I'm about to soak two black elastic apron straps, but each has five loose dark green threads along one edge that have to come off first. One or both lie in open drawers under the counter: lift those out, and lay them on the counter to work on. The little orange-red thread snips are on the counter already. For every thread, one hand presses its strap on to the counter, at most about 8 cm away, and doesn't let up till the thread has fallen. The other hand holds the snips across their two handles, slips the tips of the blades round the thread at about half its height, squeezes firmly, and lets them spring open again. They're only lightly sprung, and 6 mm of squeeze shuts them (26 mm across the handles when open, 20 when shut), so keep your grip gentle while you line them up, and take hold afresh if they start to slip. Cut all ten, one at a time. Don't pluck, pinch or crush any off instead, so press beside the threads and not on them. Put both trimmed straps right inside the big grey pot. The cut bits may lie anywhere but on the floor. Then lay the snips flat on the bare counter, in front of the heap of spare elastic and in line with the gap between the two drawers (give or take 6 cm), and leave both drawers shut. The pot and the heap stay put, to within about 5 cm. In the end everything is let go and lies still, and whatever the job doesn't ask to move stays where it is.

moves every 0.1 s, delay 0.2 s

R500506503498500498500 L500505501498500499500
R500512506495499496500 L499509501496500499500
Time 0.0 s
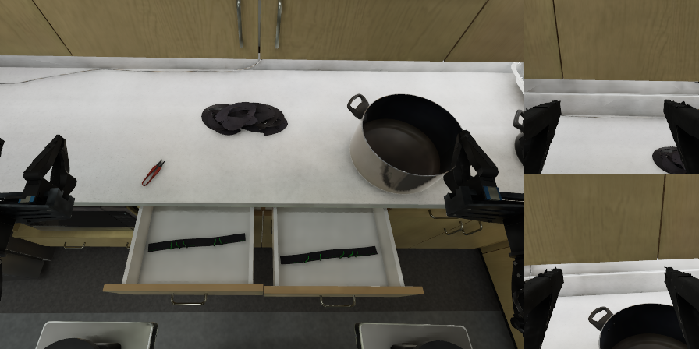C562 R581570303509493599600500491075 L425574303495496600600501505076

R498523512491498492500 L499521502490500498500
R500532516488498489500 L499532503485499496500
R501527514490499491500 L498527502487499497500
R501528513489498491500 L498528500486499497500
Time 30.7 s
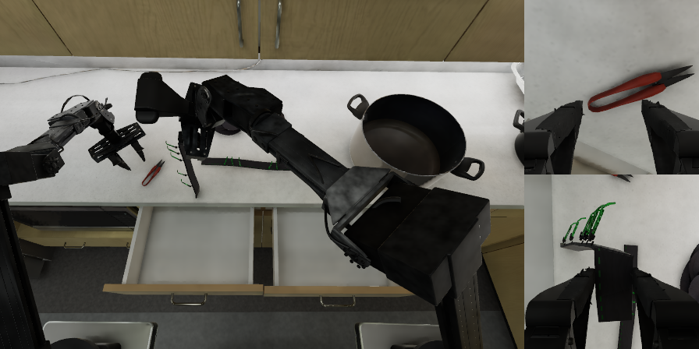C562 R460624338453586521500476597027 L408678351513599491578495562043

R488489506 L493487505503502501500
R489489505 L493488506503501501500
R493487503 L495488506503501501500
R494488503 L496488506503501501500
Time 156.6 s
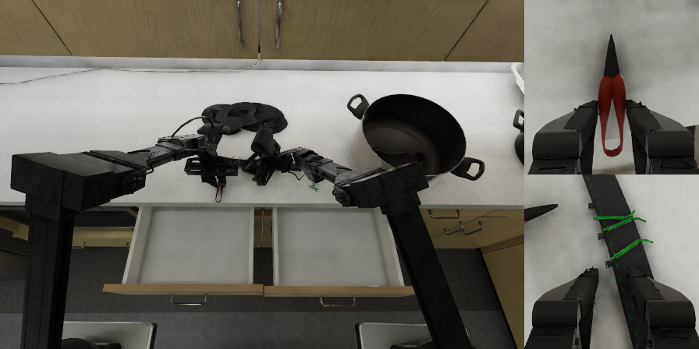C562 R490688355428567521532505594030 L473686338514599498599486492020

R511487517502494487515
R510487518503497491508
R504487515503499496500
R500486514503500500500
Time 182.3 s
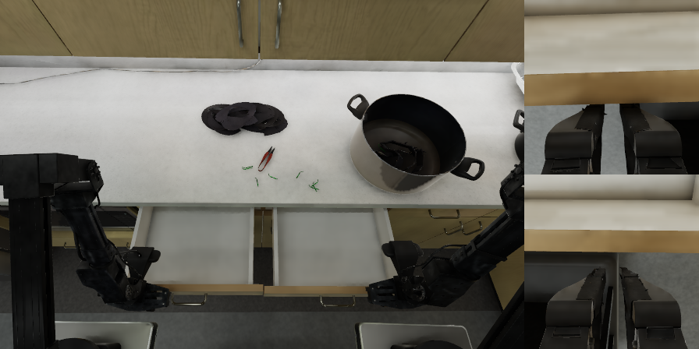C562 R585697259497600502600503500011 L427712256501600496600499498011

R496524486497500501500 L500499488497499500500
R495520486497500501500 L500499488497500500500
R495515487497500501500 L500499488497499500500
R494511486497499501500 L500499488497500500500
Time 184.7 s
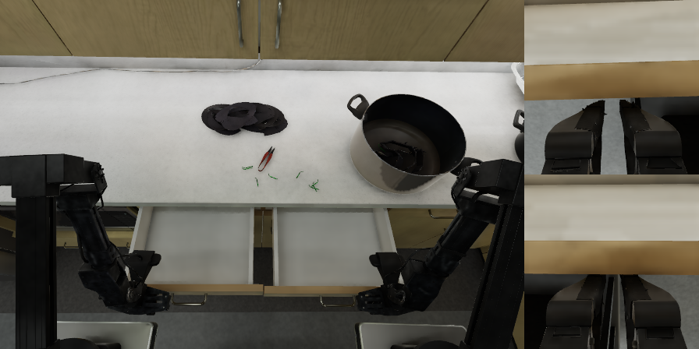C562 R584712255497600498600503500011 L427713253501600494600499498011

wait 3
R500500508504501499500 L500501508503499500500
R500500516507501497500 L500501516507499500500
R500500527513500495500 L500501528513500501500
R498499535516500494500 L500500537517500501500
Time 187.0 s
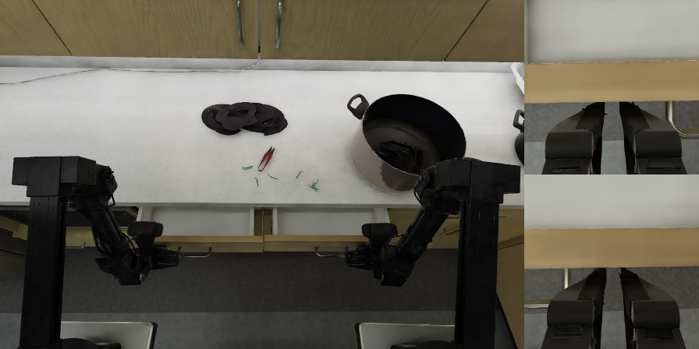C562 R585716301504584554600495500011 L427716300499584554600501499011

R499501556514500503500 L502502559514501499500
R499498547511500502500 L503499548512501499500
R499496546510500501500 L503497548511501500500
R500497544509500501500 L503496546510501500500
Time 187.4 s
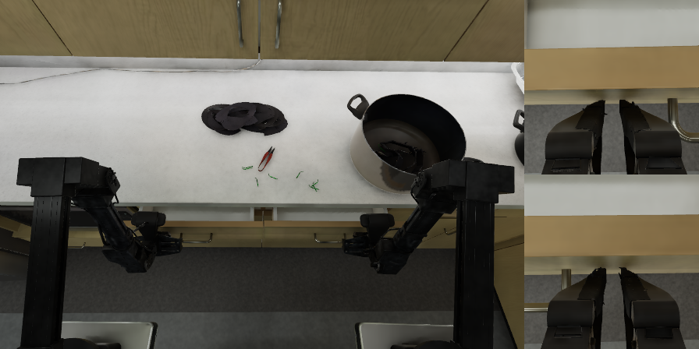C562 R584718312502579561600498500011 L427718312500579561600501499011

R499496545509500501500 L502496546509501499500
R499495543509500501500 L503495544509501499500
R499494539508500501500 L503494540508501499500
R499493534507500501500 L503494535507501500500
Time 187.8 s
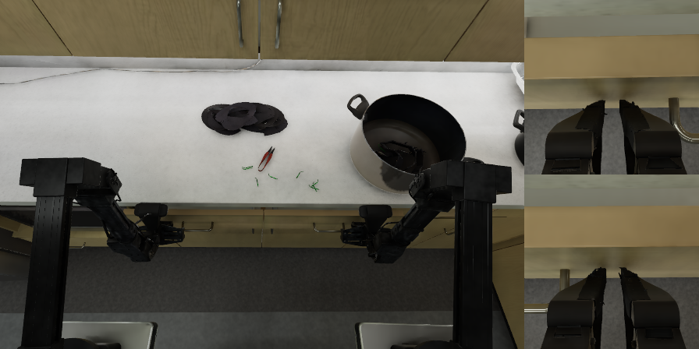C562 R585719320501577564600499500011 L427719320500576564600500499011

R499493531507501501500 L502494531506500500500
R499493527506501501500 L503494527506500500500
R499493526506500501500 L503493526506501500500
R498493526506500501500 L503493527506501500500
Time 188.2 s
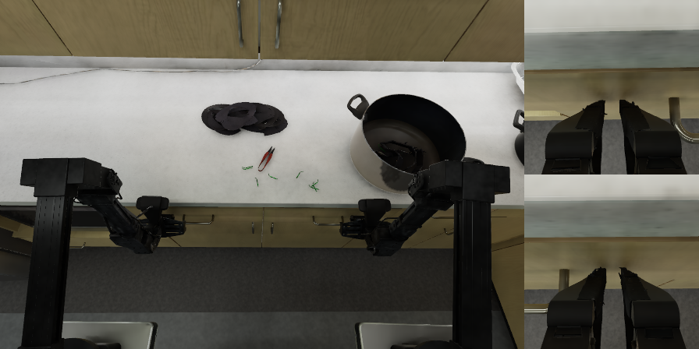C562 R585719325501576566600499500011 L427720325500575566600500499011

R499493527506500501500 L503492528506501500500
R499493527506500500500 L503492529506501500500
R499492525506500500500 L503492527506501500500
R499492523506501500500 L503492523506501500500
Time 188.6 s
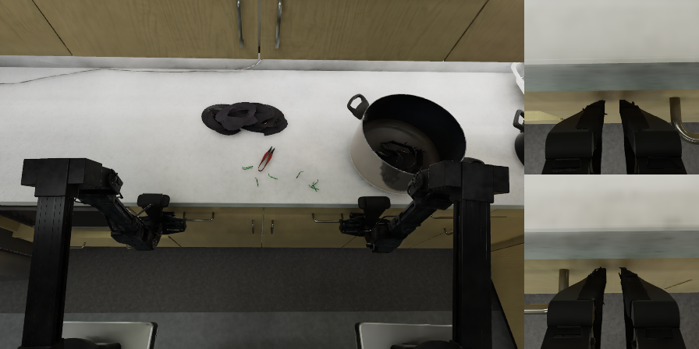C562 R585719327500575566600500500011 L427720327500575566600500499011

R499492520506501500500 L503491522506501500500
R499492520506500500500 L503491521506501500500
R499492520505500500500 L503491521506501500500
R499492520505500500500 L503491521506501500500
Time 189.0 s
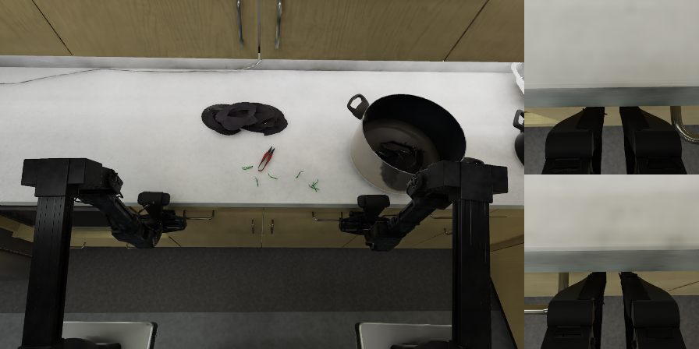C562 R585719328500575566600500500011 L427720328500575566600500499011

R499491520506500500500 L503491521506500499500
R499492517505500501500 L503491521506501500500
R499492516505500501500 L503491521506501500500
R499492515505500500500 L503491521506501500500
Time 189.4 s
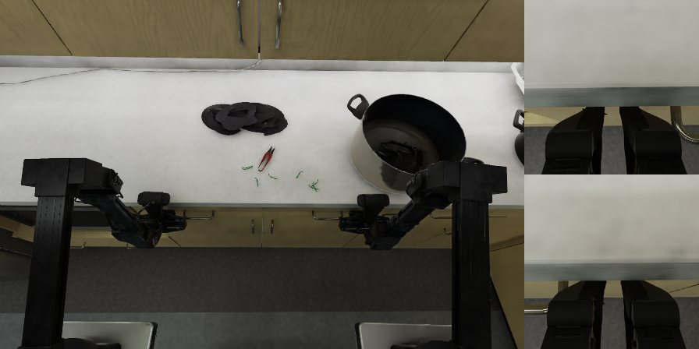C562 R585719329500575567600500500011 L427720328500575566600500500011

R499492515505500500500 L503491521506501500500
R499492515505500500500 L503491521506501500500
R499492515504500500500 L503491521506501500500
R499492515505500500500 L503491521506501500500
R499492515505500500500 L503491521506501500500
R499492515505500500500 L503491521506501500500
R499492515504500500500 L503491521506501500500
R499492515504500500500 L503491521506501500500
R500500500500500500500 L500500500500500500500
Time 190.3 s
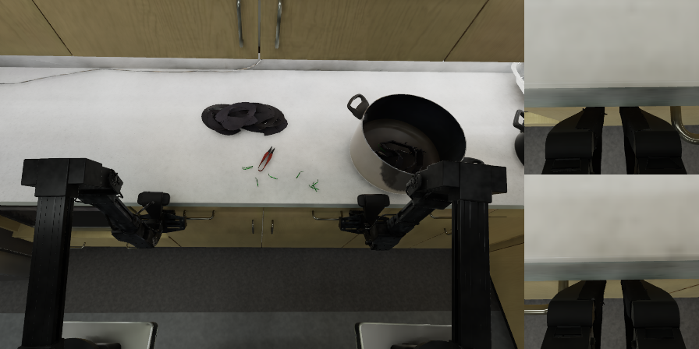C562 R585719329500574567600500499011 L427720328500575566600500500011

L500500500
L501499502
L501498506
R500498507 L502496512
R500497512502500500500 L502495518503501500500
R499495520 L502492526505501500500
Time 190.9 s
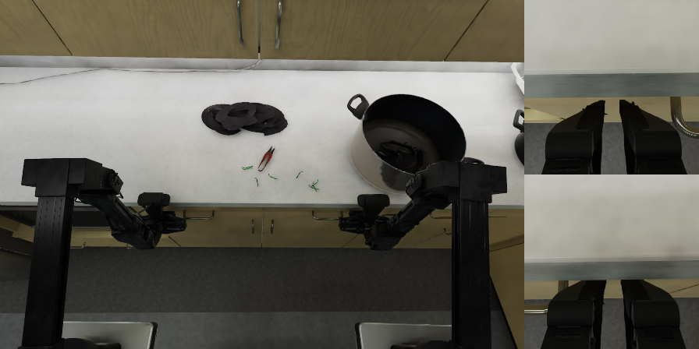C562 R585719329500575567600500499011 L427721327500576565600500500011

R499492528504500500500 L503490535507501500500
R498490532506500500500 L504488538507501500500
R499488533507500500500 L503485545509501500500
R499488529507500500500 L504483547510501500500
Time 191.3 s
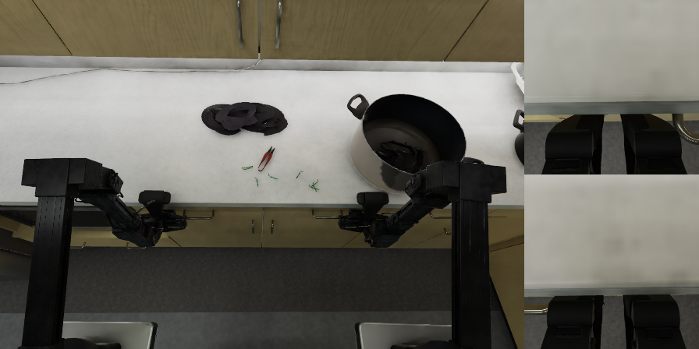C562 R585720331501576565600500499011 L427722329500577564600500499011

R499487529507500500500 L505482548511501500500
R500500500500500500500 L500500500500500500500
R500500500500500500500 L500500500500500500500
R500498503 L500498508
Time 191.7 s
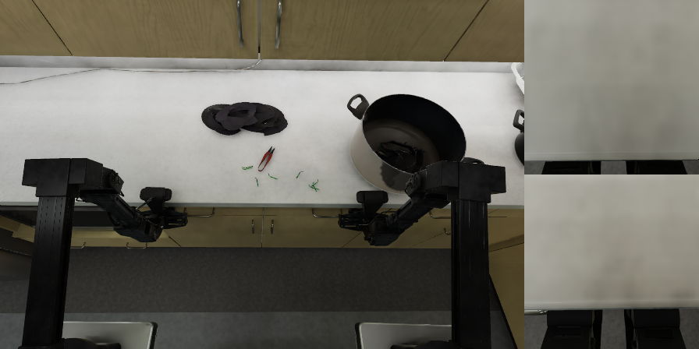C562 R585721331501576565600500499011 L427723330500578562600500499011

R500498503 L500498508
R500498503 L500497509
R500498503 L500496510
R500499502 L500496510
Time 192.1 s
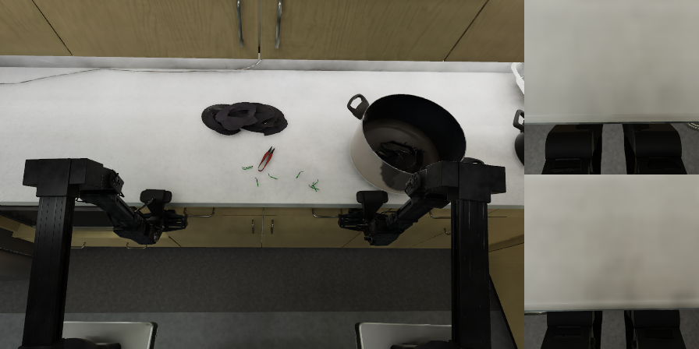C562 R585721331501576565600500499011 L427723328500579561600500499011

R500496498 L501492502
R500494493 L501487493
R499491483500500499500 L503481479
R500487476 L503475475
R501485476498500499500 L504473476503501500500
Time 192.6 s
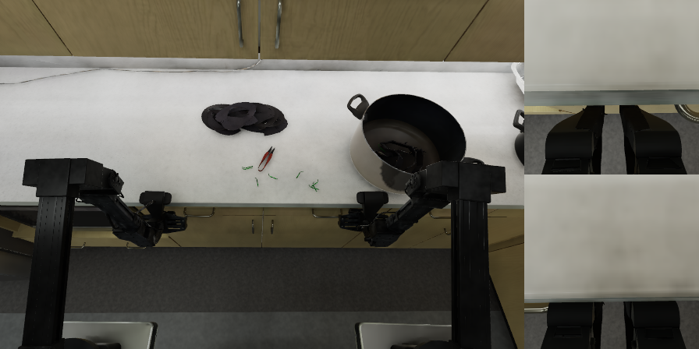C562 R585720329501576565600500499011 L427722325500579562600500500011

R500488483 L503479485
R501489484 L502484490
R501488483499500498500 L502487493
R502489482 L503489494
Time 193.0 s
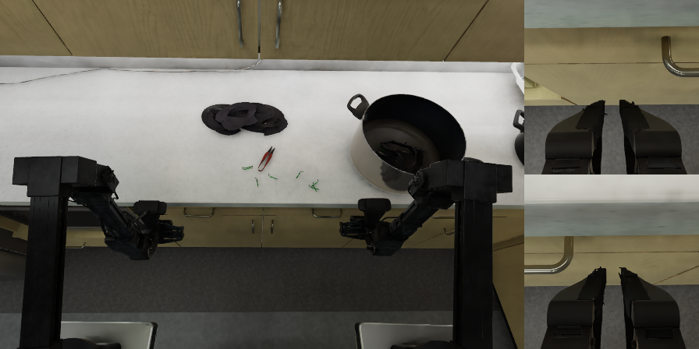C562 R584717323501577564600499500011 L427716317500578563600500500011

R501490484 L503490496
R501491487 L502491498
R501492489 L502491498
R501493492 L502492500
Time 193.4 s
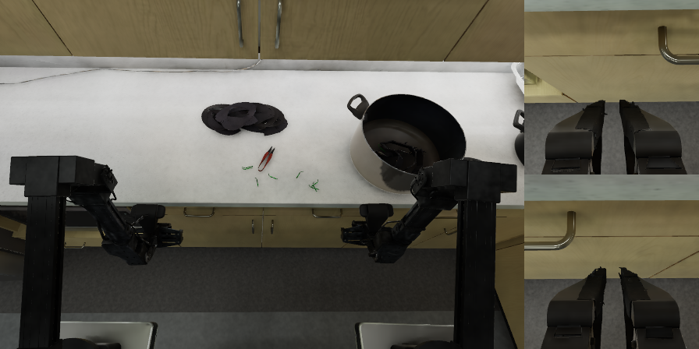C562 R584714317502577564600498500011 L427714314500578563600500500011

R502494492 L502493502
R502494491 L502494503
R502493491499500499500 L502494502
R502494491 L502494502
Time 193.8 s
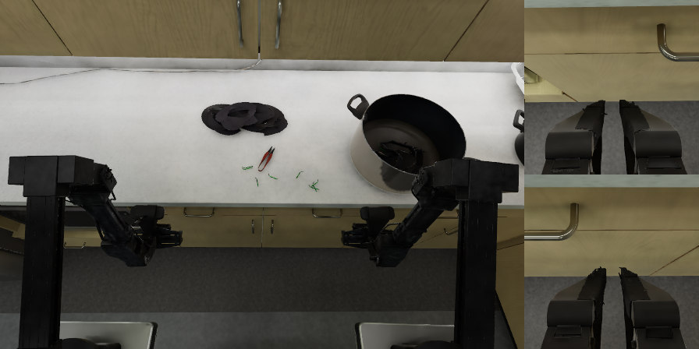C562 R584713315502577564600498500011 L427714314500578563600500500011

R503495494 L502496502
R503496495 L502498501
R502497496 L501498501
R502497496
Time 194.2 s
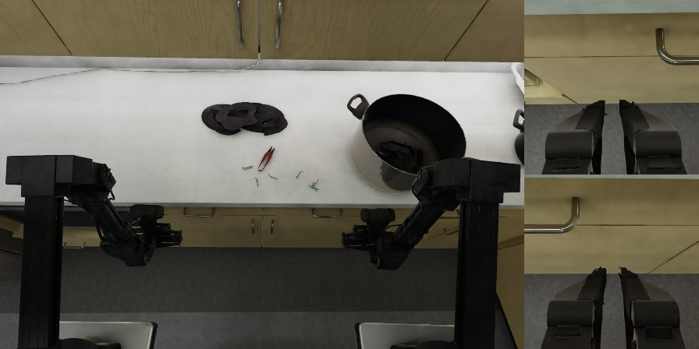C562 R584713314502577564600497500011 L428713314500577564600500499011

R502497496
R503497497
R502498497
R502499498
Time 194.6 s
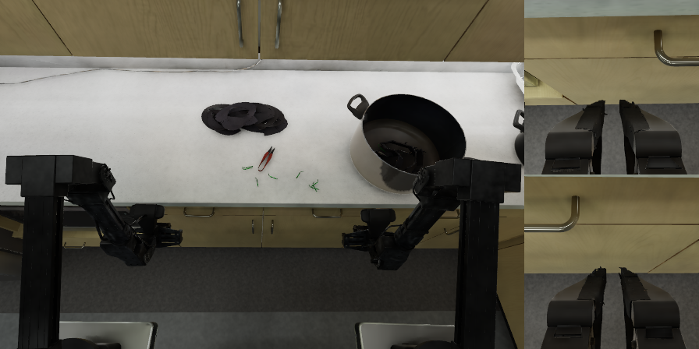C562 R584712313502577563600497500011 L428712314500577564600500499011

hold
hold
hold
hold
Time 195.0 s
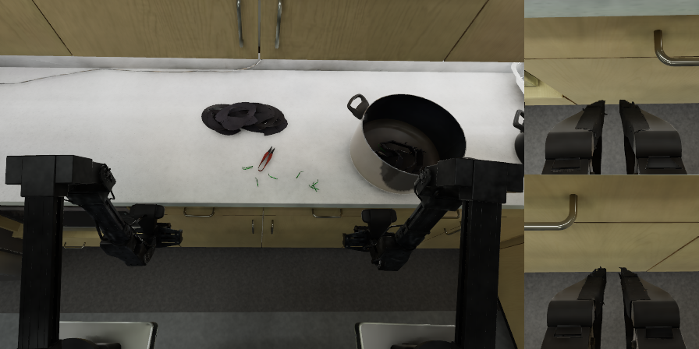C562 R584712313503577563600497500011 L428712314500577564600500499011

hold
hold
hold
hold
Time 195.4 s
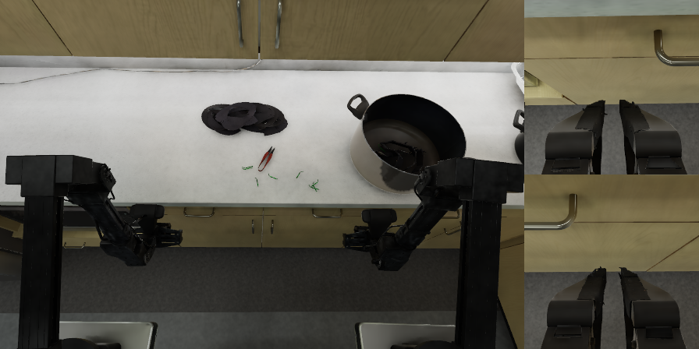C562 R584712313503577563600497500011 L428712314500577564600500499011

hold
hold
hold
hold
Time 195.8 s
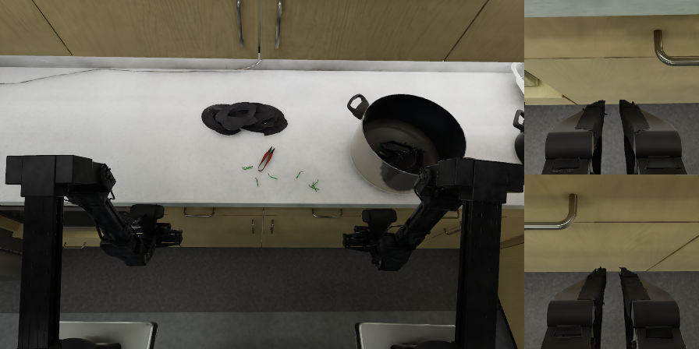C562 R584712313503577563600497500011 L428712314500577564600500499011

hold
hold
hold
hold
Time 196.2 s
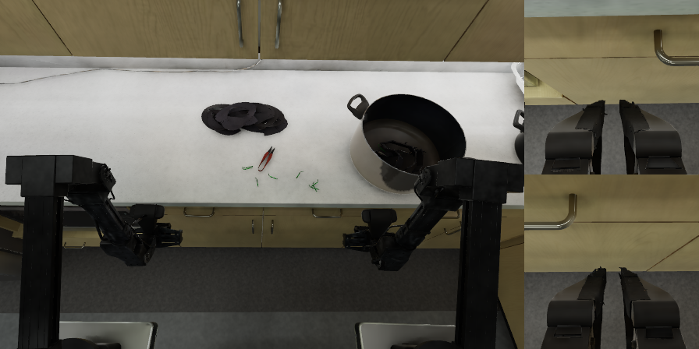C562 R584712313503577563600497500011 L428712314500577564600500499011

done
